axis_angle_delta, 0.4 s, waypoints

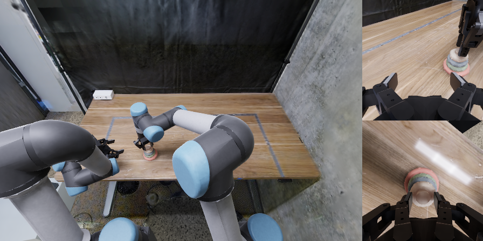R 455 215 93, -1 -1 -100, -57 82 0, 37. L 445 376 115, 61 -61 -50, -71 -70 -1, 85. Camera -121 44 930, 68 -2 -74, -3 -100 0

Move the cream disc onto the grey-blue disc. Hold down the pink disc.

right position: 0.1 0.0 5.2; rotation: 0.46 -0.83 -0.31 0.5; gripper: 3.7
left position: -0.1 0.0 0.0; rotation: 0.12 0.74 0.67 0.2; gripper: 8.5
